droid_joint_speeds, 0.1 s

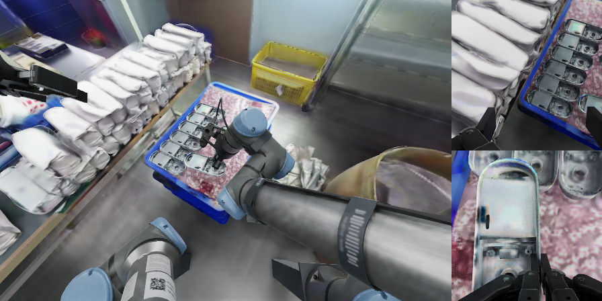R joints -38 -106 -124 -18 99 -21, 417 82 66, 10 39 -92, 96 -27 0, 4. L joints -45 -55 -109 -86 70 40, 375 368 419, 47 0 -88, 1 -100 1, 88. Camera 129 6 654, 49 5 -87, 6 -100 -3

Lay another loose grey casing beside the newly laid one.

[-0.38, -0.33, 0.67, -0.40, 0.11, -0.28, 1.00, 0.00, 0.00, 0.00, 0.00, 0.00, 0.00, 0.00]
